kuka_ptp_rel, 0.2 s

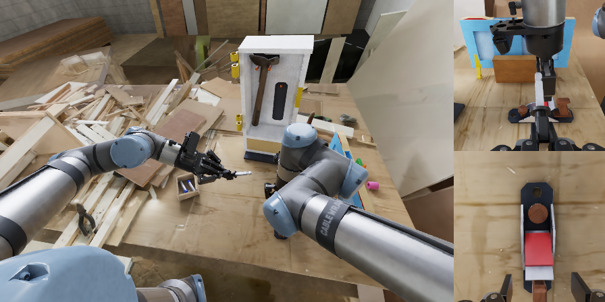R joints -44 -92 -119 -62 94 44, 391 -75 109, -8 0 -100, 2 -100 0, 63. L joints -65 -84 -121 -100 38 131, 415 120 227, 1 -87 -50, -100 -2 1, 13. Camera 73 6 734, 65 19 -74, 17 -98 -10

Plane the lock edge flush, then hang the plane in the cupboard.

R: PTP_REL {A1 0.09, A2 -1.75, A3 -1.67, A4 3.41, A5 0.03, A6 0.09}
R: GRIP(62.1)
L: GRIP(0.0)
